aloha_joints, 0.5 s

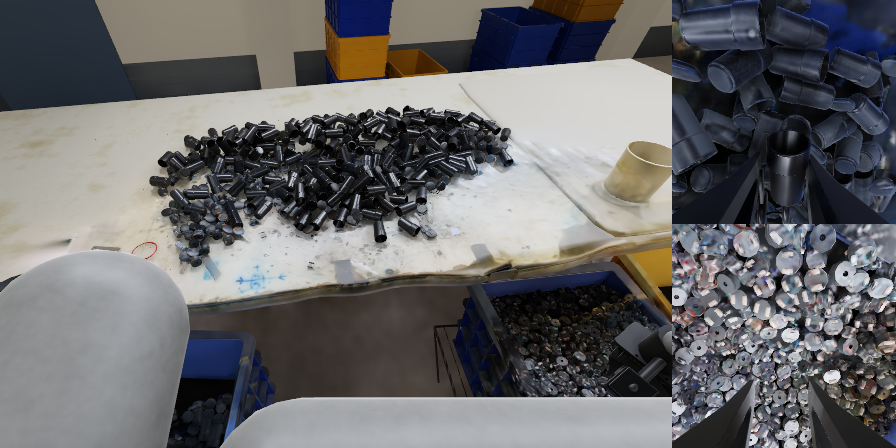R joints -48 85 -86 -94 -33 -17 -31, 276 -425 390, -1 1 -100, 85 52 0, 33. L joints 0 63 -71 -68 -88 3 -14, 91 426 142, 1 18 -98, -36 92 17, 29. Torso joints 520. Base. Camera 65 58 972, 71 0 -71, 0 -100 0
[0.007, 1.105, -1.235, -1.186, -1.534, 0.052, -0.251, 0.32, -0.841, 1.485, -1.509, -1.641, -0.573, -0.299, -0.537, 0.37, 0.520, 0.000, 0.000, 0.000]

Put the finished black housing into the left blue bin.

[0.024, 1.064, -1.206, -1.131, -1.550, 0.040, -0.233, 0.00, -0.841, 1.485, -1.509, -1.641, -0.573, -0.299, -0.537, 0.37, 0.520, 0.000, 0.000, 0.000]
